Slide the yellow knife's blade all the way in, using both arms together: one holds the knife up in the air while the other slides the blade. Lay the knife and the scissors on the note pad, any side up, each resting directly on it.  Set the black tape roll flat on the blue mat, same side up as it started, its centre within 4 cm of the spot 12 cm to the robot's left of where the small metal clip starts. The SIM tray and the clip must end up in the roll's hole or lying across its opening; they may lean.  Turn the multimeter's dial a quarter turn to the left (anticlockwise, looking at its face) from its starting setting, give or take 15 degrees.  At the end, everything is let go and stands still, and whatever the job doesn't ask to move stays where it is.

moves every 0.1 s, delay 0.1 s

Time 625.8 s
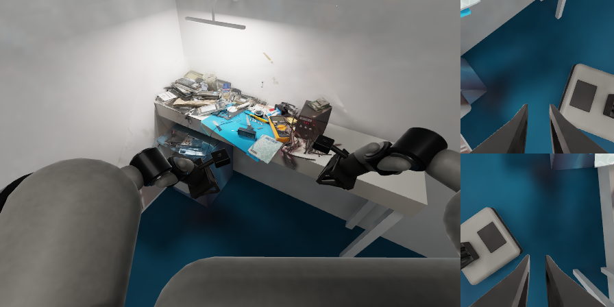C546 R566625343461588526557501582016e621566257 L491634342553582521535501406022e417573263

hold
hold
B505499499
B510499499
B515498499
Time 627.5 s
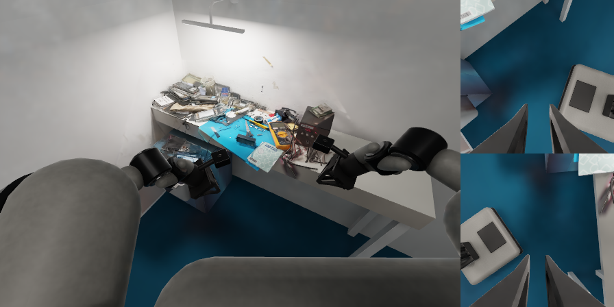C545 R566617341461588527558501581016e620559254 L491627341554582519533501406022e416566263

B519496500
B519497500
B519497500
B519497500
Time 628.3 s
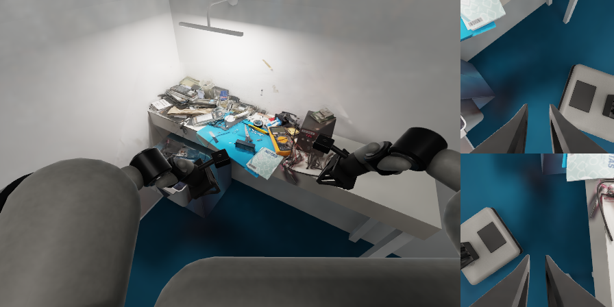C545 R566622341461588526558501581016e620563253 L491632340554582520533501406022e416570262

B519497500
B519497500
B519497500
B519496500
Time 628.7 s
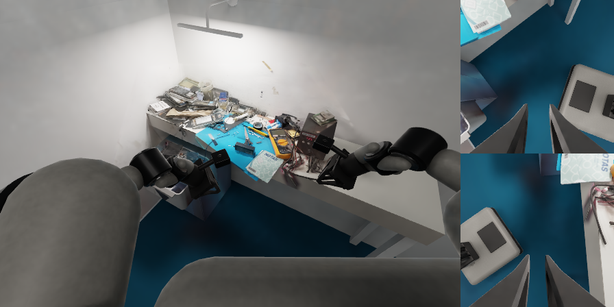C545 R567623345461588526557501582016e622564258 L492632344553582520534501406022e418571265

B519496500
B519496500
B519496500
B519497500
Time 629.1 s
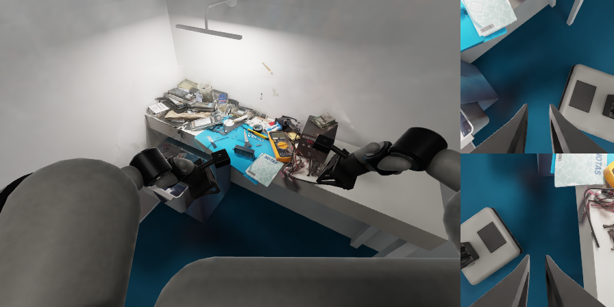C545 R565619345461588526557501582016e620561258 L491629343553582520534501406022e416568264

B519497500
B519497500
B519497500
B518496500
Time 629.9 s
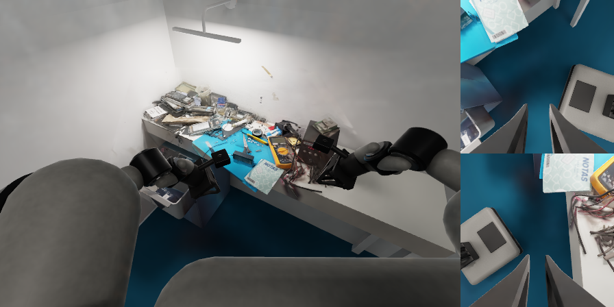C545 R566621343461588526557501582016e621562256 L491630342553582520534501406022e417569263

B519497500
B519496500
B519496500
B519496500
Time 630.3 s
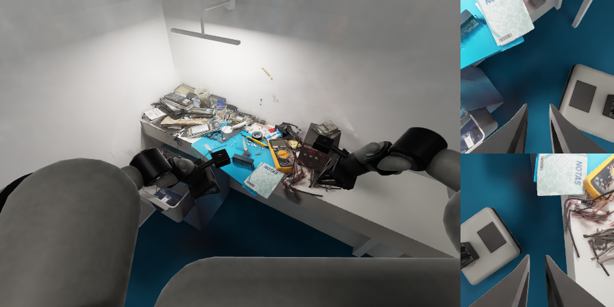C546 R567625340461588526558501581016e621566253 L493635340554582520533501406022e418573261

B519497500
B519497500
B519497500
B519497500
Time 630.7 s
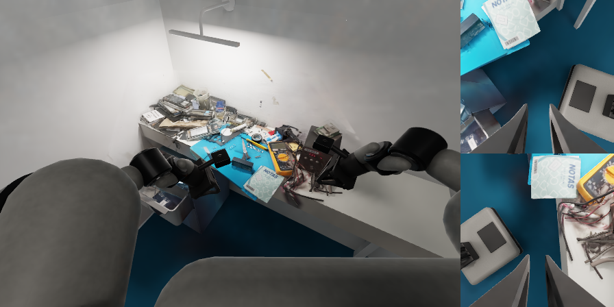C545 R561625343460588525556501583016e618566257 L487634340553582521536501407022e414573260

B519496500
B519496500
B518496500
B518496500
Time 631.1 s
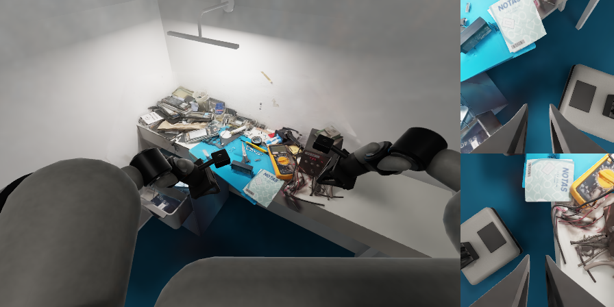C545 R565622339461588526557501582016e619563252 L490632338553582520534501406022e415570259

B519497500
B519497500
B519497500
B519497500
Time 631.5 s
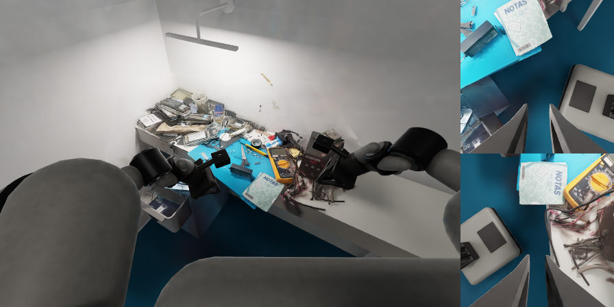C546 R567620343460588526557501582016e622561256 L492630341553582521535501406022e419568261

B519496500
B519496500
B519496500
B519497500
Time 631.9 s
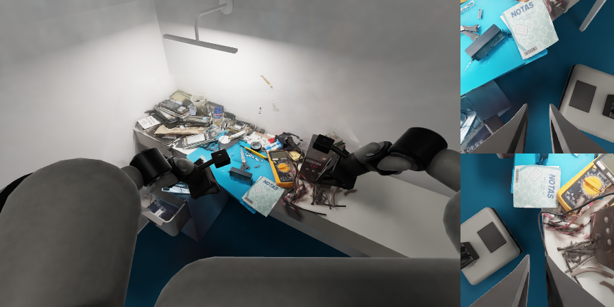C545 R565619343461588526558501582016e620560256 L491629343553582520534501406022e416567264

B518497500
B518497500
B519496500
B519496500
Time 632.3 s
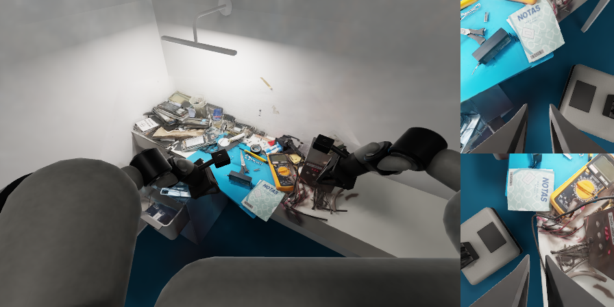C545 R568621344461588526557501582016e622562257 L493630343553582520534501406022e419569264

B519496500
B519497500
B519497500
B519497500
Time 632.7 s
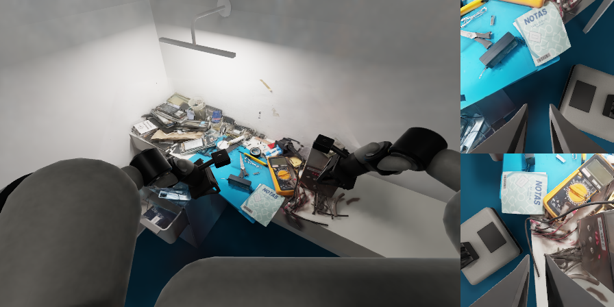C545 R563621344461588527558501581016e617562256 L488631343554582519533501406022e413569265

B519497500
B519496500
B518496500
B518496500
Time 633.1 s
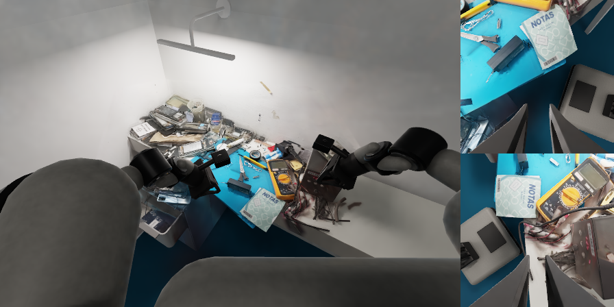C545 R565622342460588526556501583016e621563256 L490631340553582521535501406022e417570260

B518496500
B519497500
B519497500
B519497500
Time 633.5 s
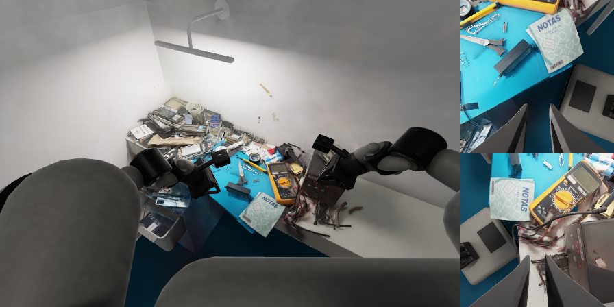C545 R567622343461588526557501582016e622563256 L493631342553582520534501406022e418570263

B519497500
B519496500
B519496500
B519496500
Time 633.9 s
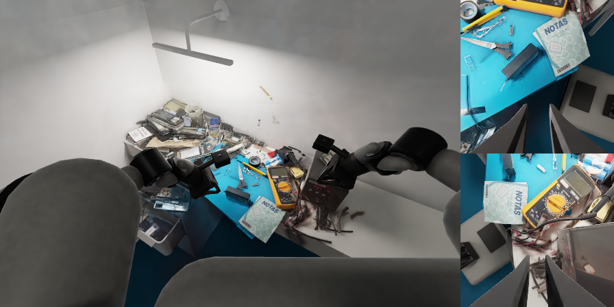C545 R564621343461588527559501581016e618562255 L489631343554582519533501406022e414569265

B519497500
B519497500
B519497500
B519496500
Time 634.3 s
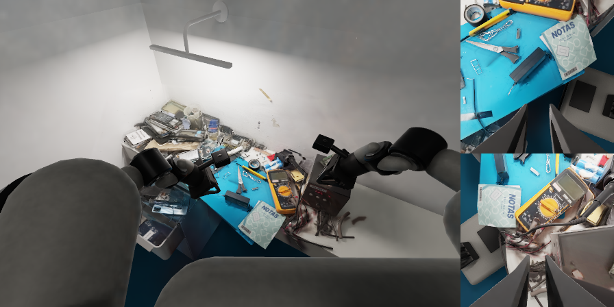C546 R565623342461588526558501582016e619564255 L490633341553582520534501406022e415571262

B519496500
B518496500
B518497500
B518497500
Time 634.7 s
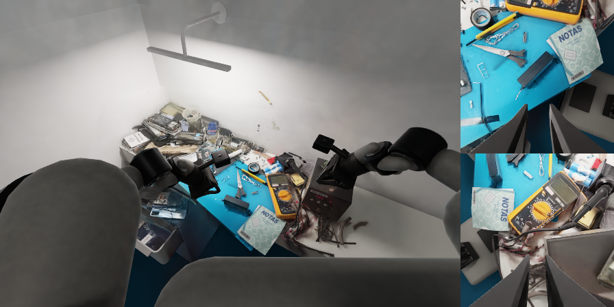C546 R567624343461588526558501582016e621565256 L492634343553582520534501406022e417572264

B519497500
B519497500
B519496500
B519496500
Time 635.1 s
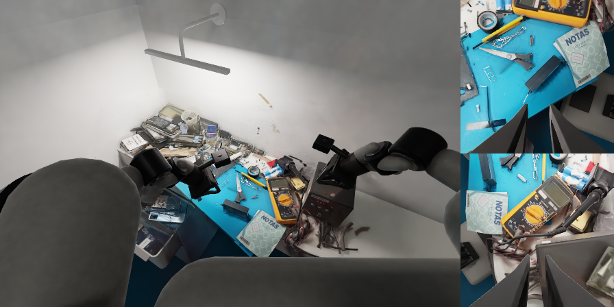C545 R566622345461588526557501582016e621563258 L491632343553582521535501406022e417570263

B519496500
B519496500
B519497500
B519497500
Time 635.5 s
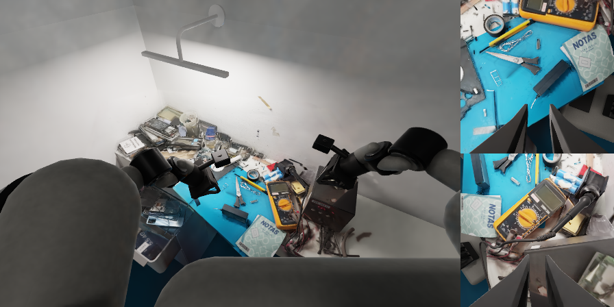C545 R564620343461588526557501582016e619561256 L489630342553582520534501406022e415568263

B519497500
B519497500
B518496500
B518496500
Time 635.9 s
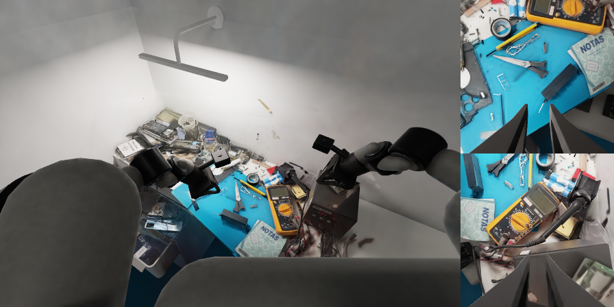C545 R569622343460588526557501582016e625564256 L494632341553582521535501406022e421571261

B518496500
B519497500
B519497500
B519497500
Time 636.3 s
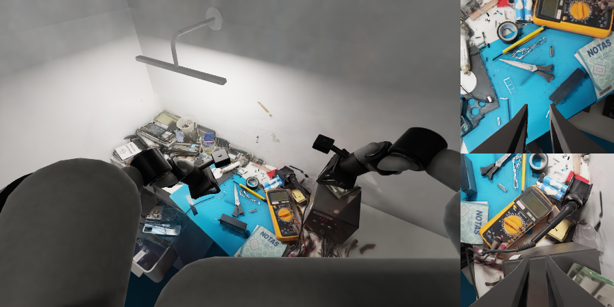C545 R566623344461588526557501582016e621564257 L491632343553582520535501406022e417571263

B514497500
B509498500
hold
hold
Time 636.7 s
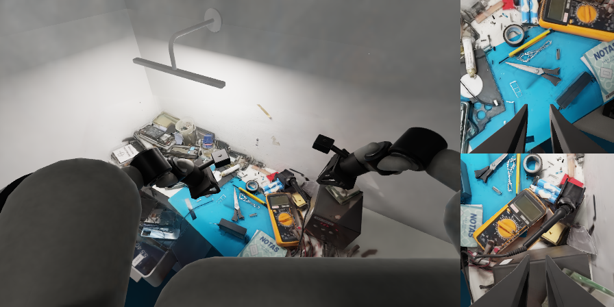C545 R563622342461588526557501582016e618563255 L488631341553582520534501406022e414570262

hold
hold
L508506509499500502507
L516513517499500503507
L525515524499501502500
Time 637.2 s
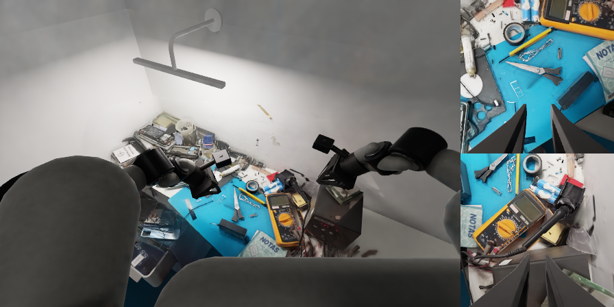C545 R563622342461588526557501582016e618563255 L489634342552583519534500406026e416572264

L526514526500501502500
L522512524500500503500
L523512523499501503500
L523514524499501503500
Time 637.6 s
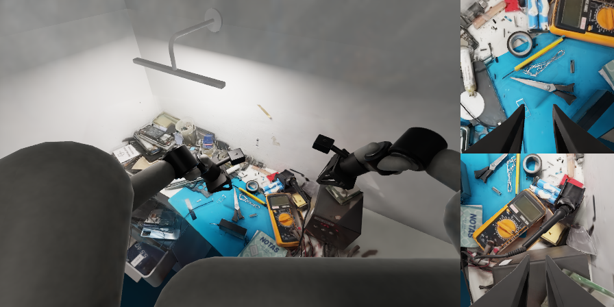C545 R563622342461588526557501582016e618563255 L498641351549585518533500406028e426578273

L522513523500501503500
L524513522499501503500
L525515524499501503500
L525512523500501502500
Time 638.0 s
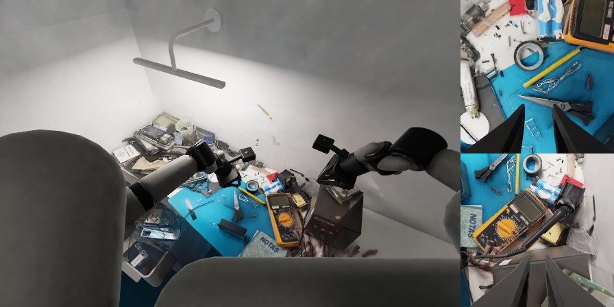C545 R563622342461588526557501582016e618563255 L505648360544588515533500406028e437581282

L525509519500501501500
L521509517500501502500
L518508514
L516505511500502501500
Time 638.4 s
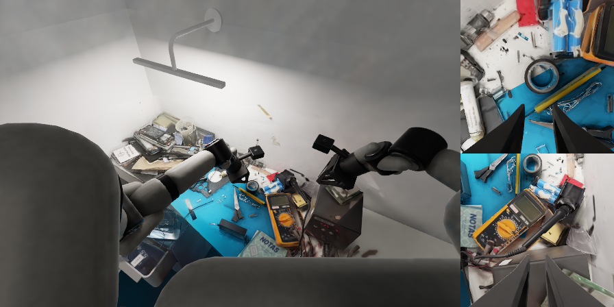C545 R563622342461588526557501582016e618563255 L512653367541590515533500406028e448582289

L512504509
L509503508
L508502506500501501500
L507502506
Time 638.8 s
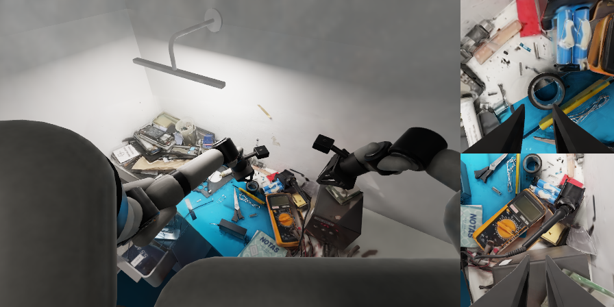C545 R563622342461588526557501582016e618563255 L516656370541590514532500405028e454582292

L507501507
L507501506
L506502507500500501500
L503500506
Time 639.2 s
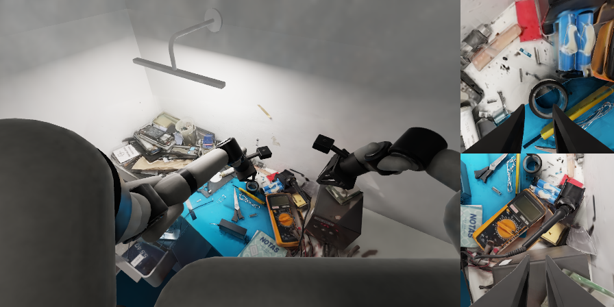C545 R563622342461588526557501582016e618563255 L518658371539591513531500405028e457581294

L504497504
L502496503
L501497503
L501497503
L501497502
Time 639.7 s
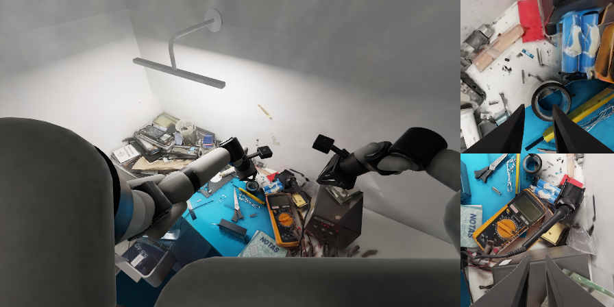C545 R563622342461588526557501582016e618563255 L518658372539591513531500405028e459581295

L501498502
hold
hold
hold
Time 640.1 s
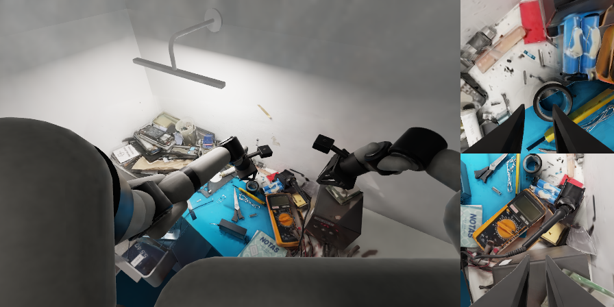C545 R563622342461588526557501582016e618563255 L519657373539591513531500405028e459581295

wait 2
L500507502
L501514503
L501514501
L501512499
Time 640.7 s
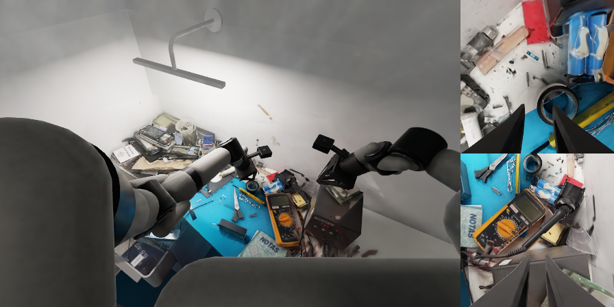C545 R563622342461588526557501582016e618563255 L519660374539591514531501405028e461581295

L501512499
L499513498
L499511498
L500510499
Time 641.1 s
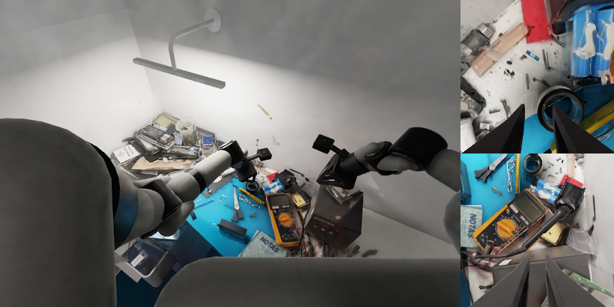C545 R563622342461588526557501582016e618563255 L519663375539591513531501405028e464581296

L500510499
L500511497
L499509497
L499506498
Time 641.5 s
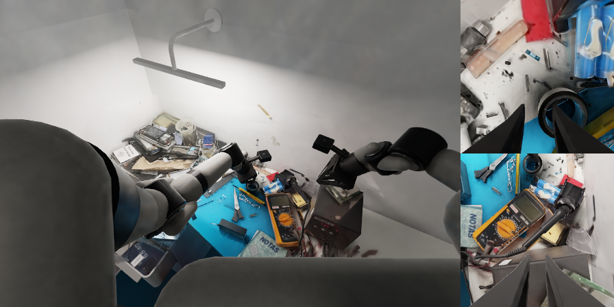C545 R563622342461588526557501582016e618563255 L519665375539591513531501405028e465582296

L499504498
L500503498
L500503498
L499504498
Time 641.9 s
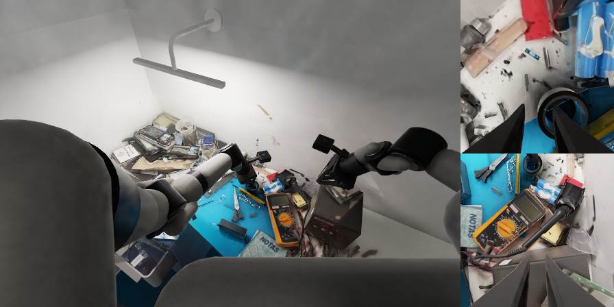C545 R563622342461588526557501582016e618563255 L519666375539591513531501405028e465582296

L500503498
L500502499
hold
hold
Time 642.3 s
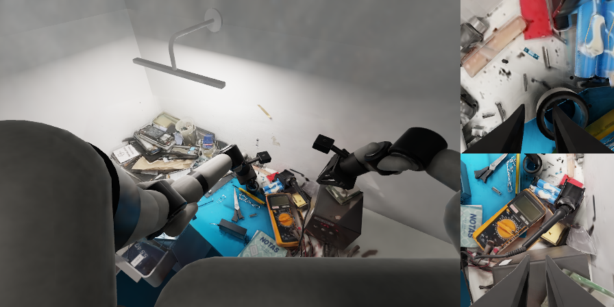C545 R563622342461588526557501582016e618563255 L519666374539591513531501405028e465582296

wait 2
L500500500500500500472
L500500500500500500472
L500500500500500500485
L499500500500500500491
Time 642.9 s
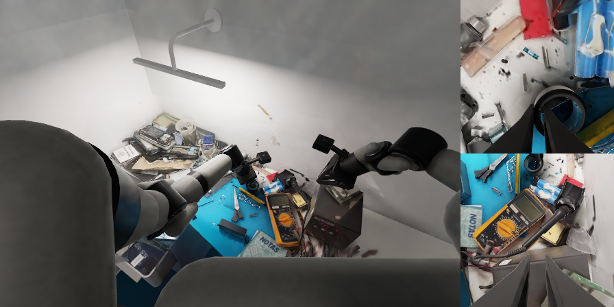C545 R563622342461588526557501582016e618563255 L519667374539591513531501405010e465582296

L499500500500500500491
L500500500500500500491
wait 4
L500488503
L500475505
L494465498
L487461491
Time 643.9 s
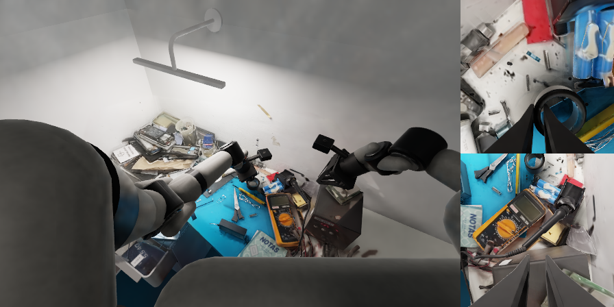C545 R563622342461588526557501582016e618563255 L519661375539591514531501405010e462582295

L474478482
L466496476
L465504472
L477507477
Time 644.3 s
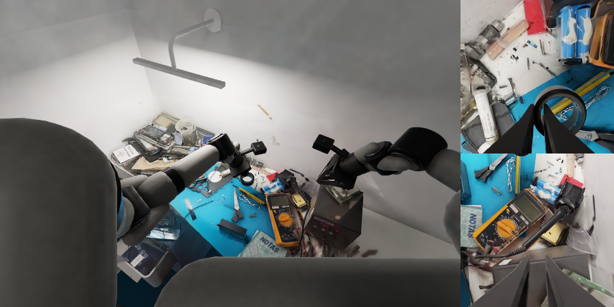C545 R563622342461588526557501582016e618563255 L511651370540590515531503405010e449580291

L479505479
L477500477
L471501472
L474505479
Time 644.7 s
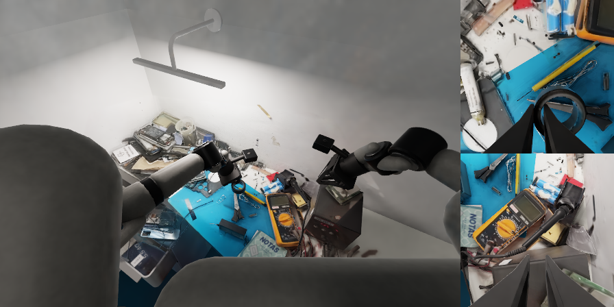C545 R563622342461588526557501582016e618563255 L503652361540590515530503405010e439580284

L476504480
L477500479
L472500476
L476503482
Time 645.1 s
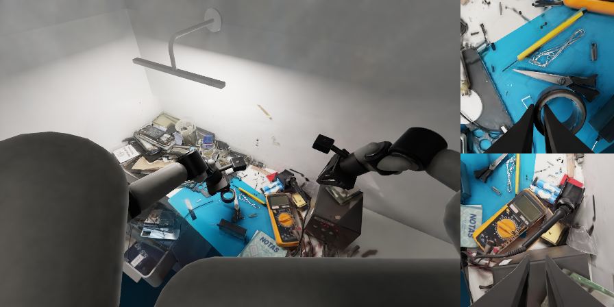C545 R563622342461588526557501582016e618563255 L493653353539591514531502405010e430579278

L487511488
L495515494
L496518493
L494514495
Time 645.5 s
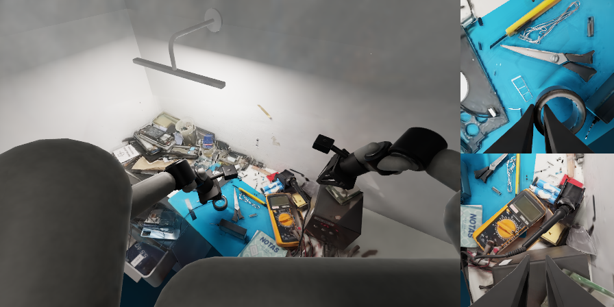C545 R563622342461588526557501582016e618563255 L488657348539591513531501405010e426578273

L497509499
L499508502
L499510502
L502508501
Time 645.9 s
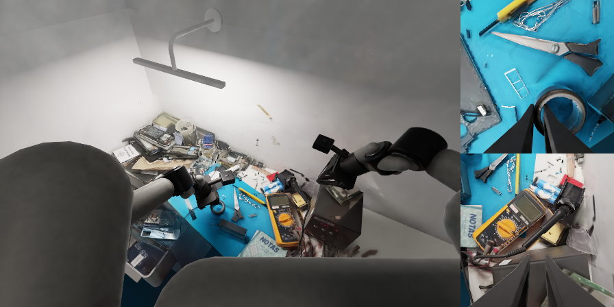C545 R563622342461588526557501582016e618563255 L486662347539591513531501405010e427580272

L501505501
L501505501
L501507502
L501507502
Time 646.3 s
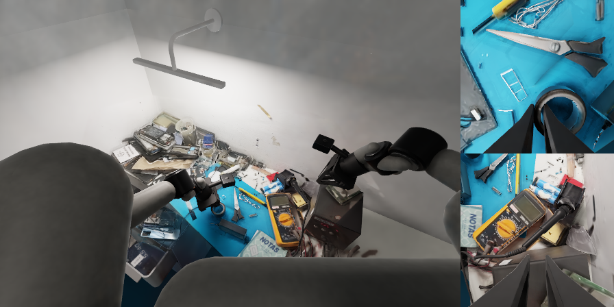C545 R563622342461588526557501582016e618563255 L486665347539591513531500405010e428581272

L501503501
hold
L500499502
L500499502
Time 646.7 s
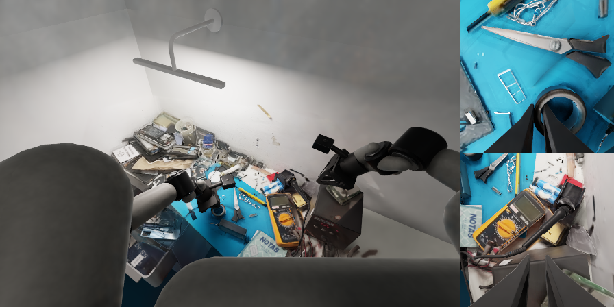C545 R563622342461588526557501582016e618563255 L487666347539591513531500405010e428582272

L501499502
hold
hold
hold
hold
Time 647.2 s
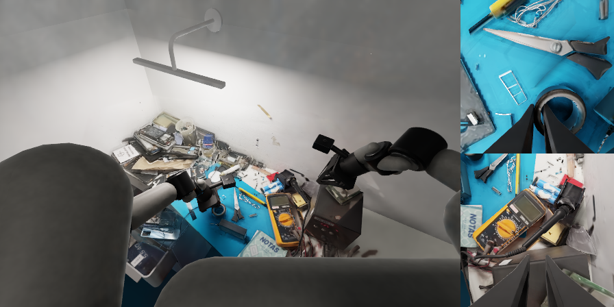C545 R563622342461588526557501582016e618563255 L487666347539591513531501405010e429582272

L499500500500500500517
L499499500500500500517
L499500500500500500514
hold
hold
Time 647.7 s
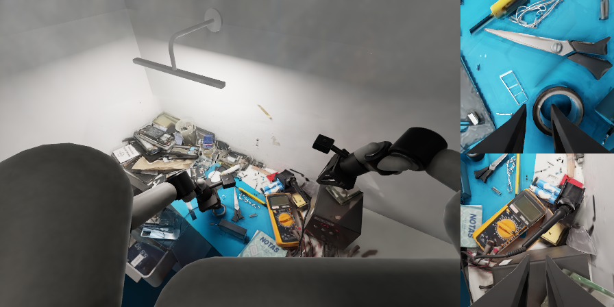C545 R563622342461588526557501582016e618563255 L487666347539591513531501405025e428582272

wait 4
L501484500
L501468500
L513471497499500502500
L525483494498500505500
